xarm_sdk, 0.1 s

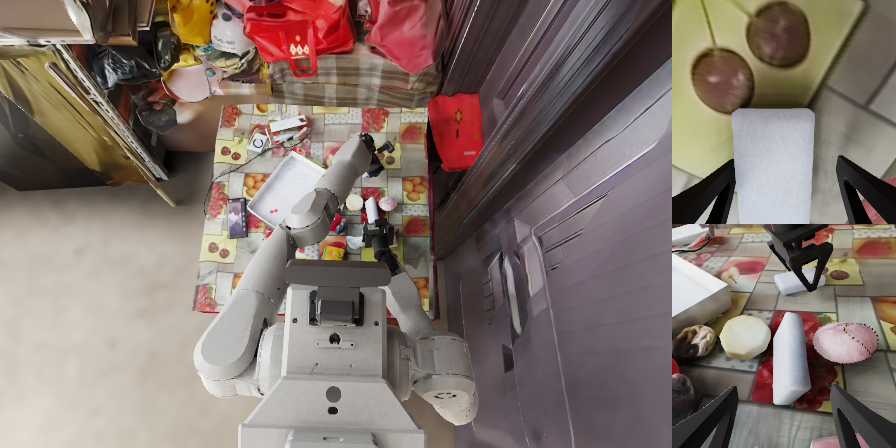R 479 -136 74, 90 14 -42, 14 -99 -3, 66. L 731 -133 20, 6 -24 -97, -88 -47 6, 71. Camera 21 -1 1416, 32 1 -95, 2 -100 0
right.set_servo_cartesian([478.5, -136.0, 73.7, -175.7, -65.0, 4.1])
right.set_gripper_position(622)
left.set_servo_cartesian([730.7, -132.8, 19.6, 176.4, -13.9, -60.8])
left.set_gripper_position(671)

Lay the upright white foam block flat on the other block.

right.set_servo_cartesian([480.7, -136.2, 70.7, -175.6, -64.7, 5.4])
right.set_gripper_position(647)
left.set_servo_cartesian([729.1, -128.4, 37.2, 176.3, -13.7, -60.3])
left.set_gripper_position(684)
